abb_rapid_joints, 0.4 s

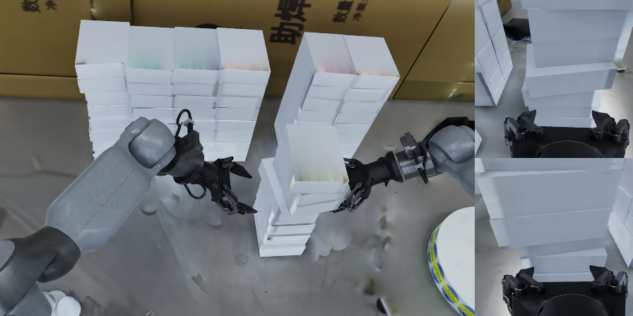R joints -2 38 -51 60 46 12 -70, 526 -168 149, -1 82 -57, 100 0 0, 89. L joints 12 -59 30 -69 -22 10 59, 525 -21 150, 0 -82 -58, -100 0 0, 89. Camera -4 202 1010, 58 -19 -79, -11 -98 15
T_ROB_R: MoveAbsJ [-1.7,38.1,-51.1,60.1,46.0,12.0,-69.5], vmax, fine, tool0;
T_ROB_R: g_MoveTo 89.4;
T_ROB_L: MoveAbsJ [12.0,-58.9,30.2,-68.5,-22.1,9.7,59.5], vmax, fine, tool0;
T_ROB_L: g_MoveTo 89.4;

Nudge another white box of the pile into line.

T_ROB_R: MoveAbsJ [1.8,35.2,-51.9,64.3,47.1,8.6,-70.1], vmax, fine, tool0;
T_ROB_L: MoveAbsJ [12.4,-55.8,28.0,-76.8,-22.7,15.5,59.6], vmax, fine, tool0;
